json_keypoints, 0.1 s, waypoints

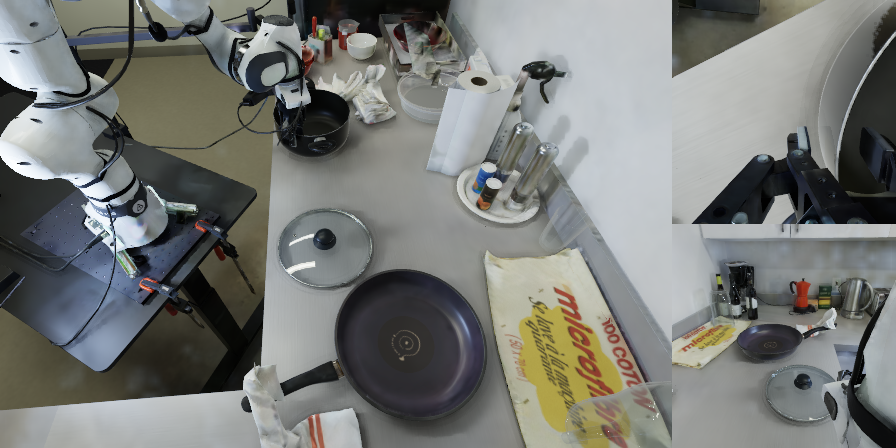R 247 427 88, 0 3 -100, -8 100 3, 43. Camera 733 -277 778, -27 54 -80, 90 44 -1
{"arm": {"points": [246.9, 423.1, 208.1, 249.6, 395.8, 87.1, 244.6, 458.5, 89.2]}}

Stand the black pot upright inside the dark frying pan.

{"arm": {"points": [246.8, 424.2, 201.1, 249.3, 392.4, 81.2, 244.2, 455.9, 81.1]}}
